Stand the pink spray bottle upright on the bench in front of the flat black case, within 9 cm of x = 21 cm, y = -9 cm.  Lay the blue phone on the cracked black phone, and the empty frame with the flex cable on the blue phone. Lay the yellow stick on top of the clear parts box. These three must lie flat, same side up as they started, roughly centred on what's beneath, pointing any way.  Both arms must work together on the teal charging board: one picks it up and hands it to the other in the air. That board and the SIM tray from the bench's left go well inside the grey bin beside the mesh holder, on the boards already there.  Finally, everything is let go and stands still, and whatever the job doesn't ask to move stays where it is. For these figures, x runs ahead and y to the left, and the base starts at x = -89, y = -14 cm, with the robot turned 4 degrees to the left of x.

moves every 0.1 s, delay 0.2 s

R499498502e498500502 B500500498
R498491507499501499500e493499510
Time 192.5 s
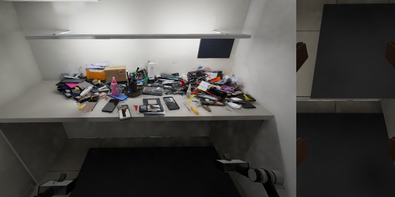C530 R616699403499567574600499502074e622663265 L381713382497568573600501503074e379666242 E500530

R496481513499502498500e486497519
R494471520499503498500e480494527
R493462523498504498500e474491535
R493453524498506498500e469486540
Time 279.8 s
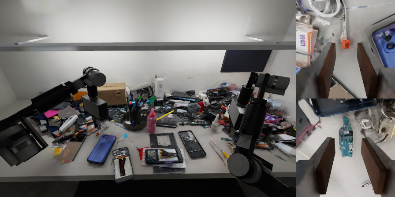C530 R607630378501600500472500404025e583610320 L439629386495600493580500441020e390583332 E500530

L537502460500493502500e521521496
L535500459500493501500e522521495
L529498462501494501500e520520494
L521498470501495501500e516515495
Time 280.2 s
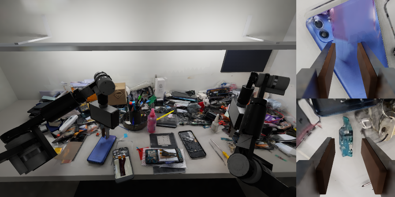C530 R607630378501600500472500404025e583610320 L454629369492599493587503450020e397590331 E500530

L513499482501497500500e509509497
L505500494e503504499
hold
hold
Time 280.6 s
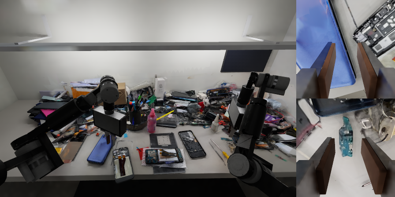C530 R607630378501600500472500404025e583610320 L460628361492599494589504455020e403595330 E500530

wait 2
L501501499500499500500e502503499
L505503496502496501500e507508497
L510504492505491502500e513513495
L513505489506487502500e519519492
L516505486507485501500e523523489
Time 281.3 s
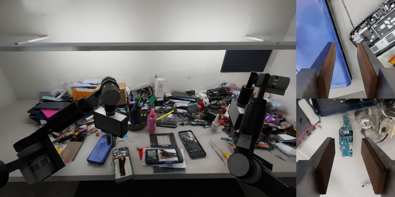C530 R607630378501600500472500404025e583610320 L462629359490599497592508463020e407598328 E500530

L518503484508482500500e526524486
L518501482509480498500e527525484
L518499481509479497500e527524482
L516498482507478496500e527521482
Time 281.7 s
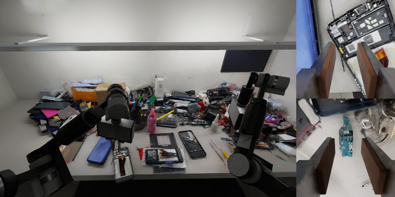C530 R607630378501600500472500404025e583610320 L469630352490599507599511492020e417607323 E500530

L513497483506480495500e523518483
L510496485505483495500e519515485
L507497488504487496500e515511488
L504498493502492497500e509506492
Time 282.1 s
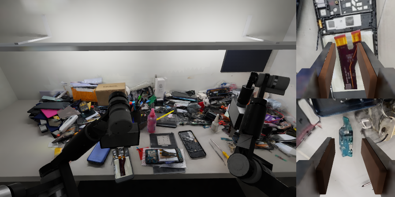C530 R607630378501600500472500404025e583610320 L475629345492599515597504523020e426615316 E500530

L502500498500497499500e504502497
hold
hold
hold
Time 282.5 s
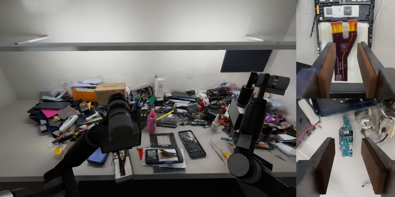C530 R607630378501600500472500404025e583610320 L476628344493599516595502530020e429617314 E500530

hold
L500500499500500500540
L500500499500500500540
L500500500500500500530
L500500500500500500514
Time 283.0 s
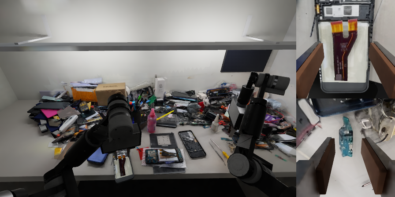C530 R607630378501600500472500404025e583610320 L476628344493599516595502530060e429617314 E500530

hold
hold
hold
hold
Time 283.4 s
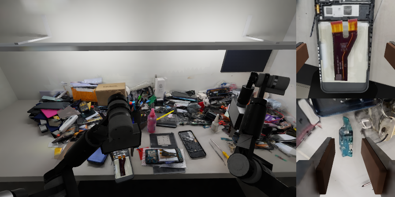C530 R607630378501600500472500404025e583610320 L476628344493599516595502530073e430617314 E500530

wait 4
L503508501499500504500e503498500
L506522502496502512500e509495499
L505523501496502513500e510495499
L502510500499501506500e505498499
hold
hold
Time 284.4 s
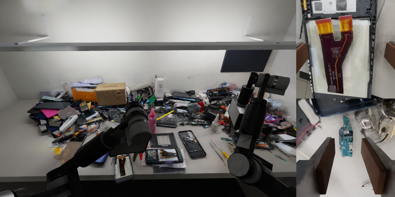C530 R607630378501600500472500404025e583610320 L478636344480597512595516528073e432616313 E500530

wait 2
L500502500
L500503500
L500503500
L499503500e490495507
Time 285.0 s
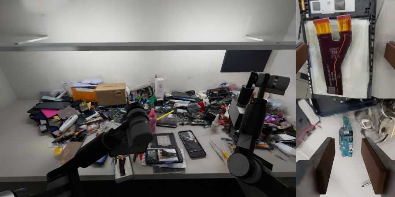C530 R607630378501600500472500404025e583610320 L478636344480597512595516527073e432616314 E500530

L498503500e488494509
L498501501
L498500500
L497500500
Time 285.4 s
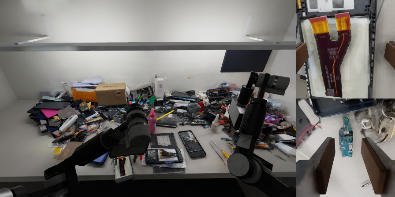C530 R607630378501600500472500404025e583610320 L478637344480597512595516527073e429615315 E500530

L497501500
L498501500e493496505
L498500500e492495506
L497500500
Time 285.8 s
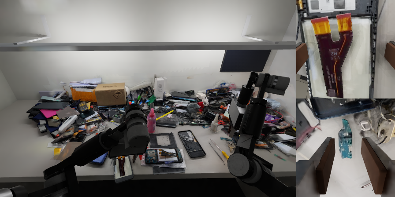C530 R607630378501600500472500404025e583610320 L477637344480597512595516527073e429615316 E500530

L497500499
L497500499
L499499500
L500498500
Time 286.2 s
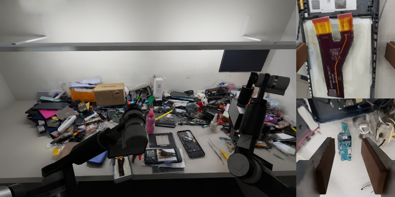C530 R607630378501600500472500404025e583610320 L476637343480597512595516527074e427614317 E500530

Le496496504
Le496496504
hold
hold
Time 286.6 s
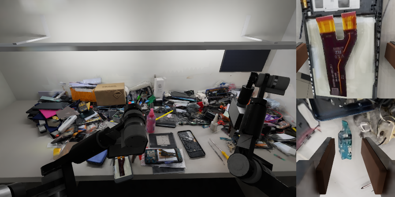C530 R607630378501600500472500404025e583610320 L476637343480597512595516527074e426613318 E500530

hold
L499500500500499498500
L498500500501499496500
L497501500501500496500
L497501500501500497500
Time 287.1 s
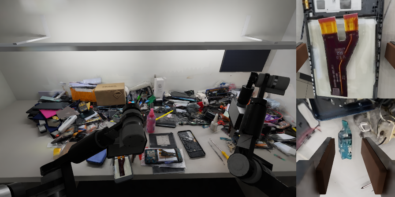C530 R607630378501600500472500404025e583610320 L476637343482598513595513528074e425614318 E500530

L498501500501499497500
L499501499501499496500
L499502499501500496500
L498502500500500497500e489502502
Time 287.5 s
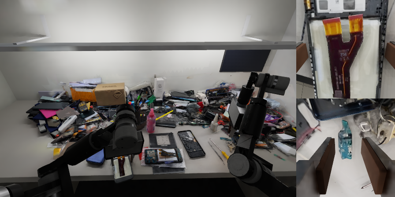C530 R607630378501600500472500404025e583610320 L475637343487598514596508528074e422616317 E500530

L498502500500500497500e490501503
L499501501501500497500
L499502500501500496500
L499502500501499495500
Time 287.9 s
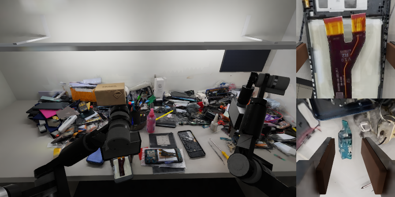C530 R607630378501600500472500404025e583610320 L475638343492599515596504528074e418618318 E500530

L499502500501499497500
L499501500501500499460
L500500500500500500460
L500500500500500500460
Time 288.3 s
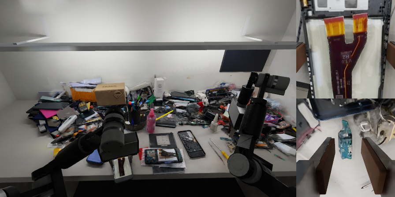C530 R607630378501600500472500404025e583610320 L474639343496599517596499528073e416619317 E500530

L500500500500500499460
L500500500500500499460
hold
hold
